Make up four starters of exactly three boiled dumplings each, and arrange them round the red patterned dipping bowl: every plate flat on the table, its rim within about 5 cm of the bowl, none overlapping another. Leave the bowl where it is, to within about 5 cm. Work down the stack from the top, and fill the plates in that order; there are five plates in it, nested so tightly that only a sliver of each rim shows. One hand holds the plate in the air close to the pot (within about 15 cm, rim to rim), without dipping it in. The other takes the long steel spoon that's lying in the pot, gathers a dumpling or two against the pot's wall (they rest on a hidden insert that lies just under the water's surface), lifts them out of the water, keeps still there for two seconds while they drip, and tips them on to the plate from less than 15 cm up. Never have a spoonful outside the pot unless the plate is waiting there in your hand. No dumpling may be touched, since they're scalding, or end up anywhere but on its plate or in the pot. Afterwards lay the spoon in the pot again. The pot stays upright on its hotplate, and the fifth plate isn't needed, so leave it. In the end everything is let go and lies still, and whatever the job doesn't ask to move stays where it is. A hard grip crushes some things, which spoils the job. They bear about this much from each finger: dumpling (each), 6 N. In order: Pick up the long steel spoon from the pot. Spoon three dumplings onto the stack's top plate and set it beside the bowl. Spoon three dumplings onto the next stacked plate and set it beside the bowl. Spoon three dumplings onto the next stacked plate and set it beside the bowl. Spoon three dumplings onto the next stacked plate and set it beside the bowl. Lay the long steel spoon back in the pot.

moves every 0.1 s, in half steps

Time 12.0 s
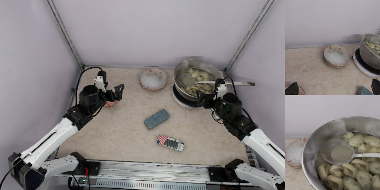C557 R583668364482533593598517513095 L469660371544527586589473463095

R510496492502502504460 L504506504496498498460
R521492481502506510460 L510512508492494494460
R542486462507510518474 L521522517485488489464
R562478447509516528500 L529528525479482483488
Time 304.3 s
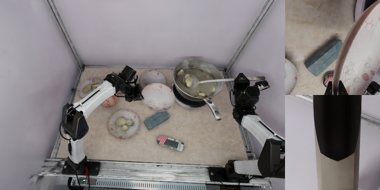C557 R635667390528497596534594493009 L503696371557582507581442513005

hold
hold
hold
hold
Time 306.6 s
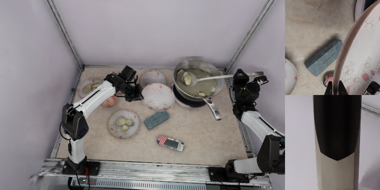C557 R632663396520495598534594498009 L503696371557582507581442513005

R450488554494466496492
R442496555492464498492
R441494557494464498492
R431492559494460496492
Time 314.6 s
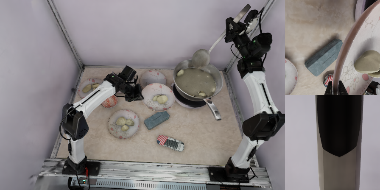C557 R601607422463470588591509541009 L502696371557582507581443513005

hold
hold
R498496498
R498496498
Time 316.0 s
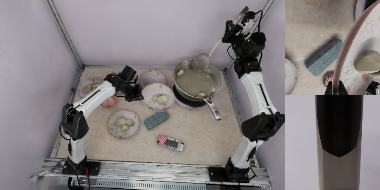C557 R605613425485480597597517519009 L502696371557582507581443513005

R530514465474550511492
R536516462474550511492
R538520462474552511492
R538518460474550511492
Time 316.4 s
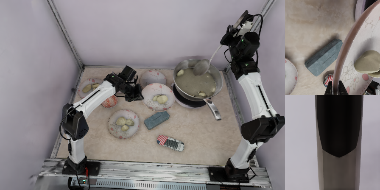C557 R609619424509494599597522493009 L502696371557582507581443513005

R538510454477550513492
R540506452479550515492
R540518454479550515492
R529544467479542515492
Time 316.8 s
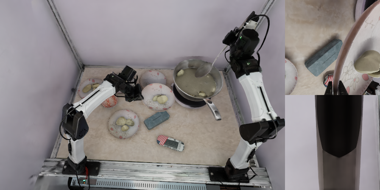C557 R615617418532502595592525469009 L502696371557582507581443513005

R517574483478534511492
R498594500480522509492
R484602511484512507492
R475592513490506504492
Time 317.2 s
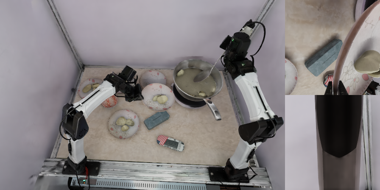C557 R617629418543513590587522456009 L502696371557582507581443513005

R470566511
R470536505508500506492
R470524505510500506492
R476534503506496508492
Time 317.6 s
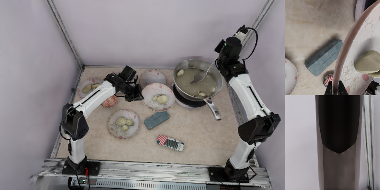C557 R614635420544511589586525455009 L502696371557582507581443513005

R480544503503494512492
R496558502505490522492
R508572502505486528492
R512582501506484534492
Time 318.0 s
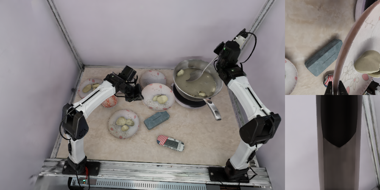C557 R616638420542508590583537458009 L502696371557582507581443513005

R512584501506484534492
R490576506501488528492
R468564507499490520492
R450550508495494512492
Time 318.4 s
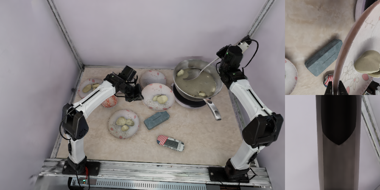C557 R619644420541508591578549461009 L502696371557582507581443513005

R442542511494498506492
R456548502499498512492
R482550491503500516492
R517564473509500524492
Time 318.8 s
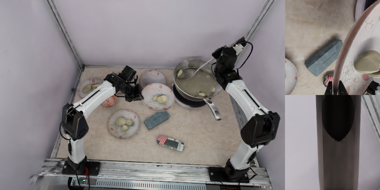C557 R615647420540507591576553462009 L502696371557582507581443513005

R536574458515498531492
R526568465513496529492
R527568469517494531492
R525568469522492533492
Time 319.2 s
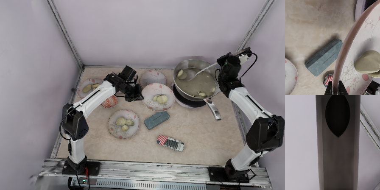C557 R622654414542505591567566465009 L502696371557582507581443513005

R515560473517492529492
R515564475522492533492
R513566475526490537492
R517578469532492543492
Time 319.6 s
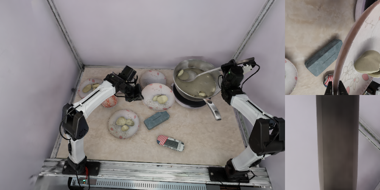C557 R629663410543502590557577472009 L502696371557582507581443513005

R513582471536490546492
R499556482530490537492
R495548484530488535492
R493540488528486535492
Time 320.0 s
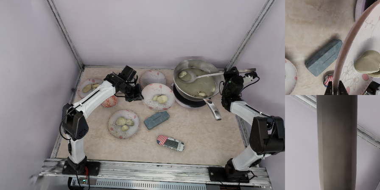C557 R634673406545498589545587479009 L502696371557582507581443513005

R495538486530486535492
R501512486525484529492
R505488486521482521492
R505468488515482513492
